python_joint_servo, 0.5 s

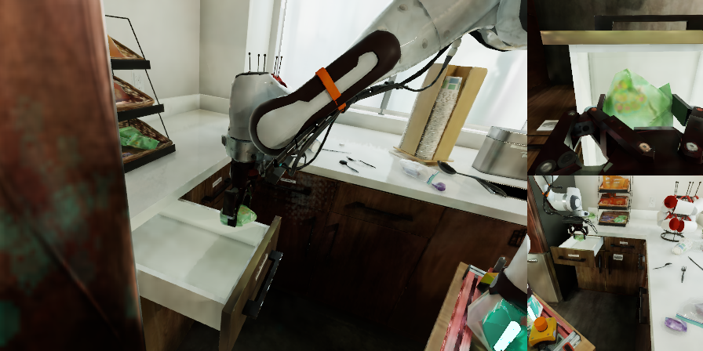R joints 27 25 0 -111 -1 136 1, 554 286 15, -1 0 -100, -44 90 0, 83. Camera 152 653 389, 61 -67 -42, -69 -71 12
arm.servo_j([0.469, 0.429, 0.005, -1.932, -0.025, 2.372, 0.025])
arm.gripper.move(0.083)

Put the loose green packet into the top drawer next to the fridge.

arm.servo_j([0.469, 0.558, 0.004, -1.926, -0.028, 2.493, 0.026])
